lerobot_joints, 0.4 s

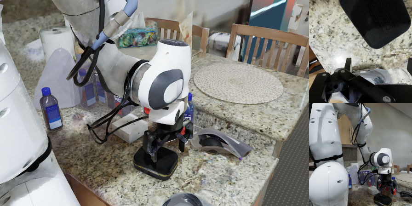R joints -20 -8 26 -153 8 146 118, 407 43 114, -1 1 -100, 89 -45 -2, 88. Camera -96 -276 659, 69 50 -52, 59 -81 0
{"j1.pos": -19.6, "j2.pos": -7.7, "j3.pos": 26.2, "j4.pos": -153.4, "j5.pos": 7.5, "j6.pos": 146.3, "j7.pos": 117.6, "grip.pos": 100}

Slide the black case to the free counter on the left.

{"j1.pos": -21.0, "j2.pos": -4.4, "j3.pos": 27.1, "j4.pos": -153.6, "j5.pos": 3.8, "j6.pos": 150.5, "j7.pos": 126.3, "grip.pos": 100}
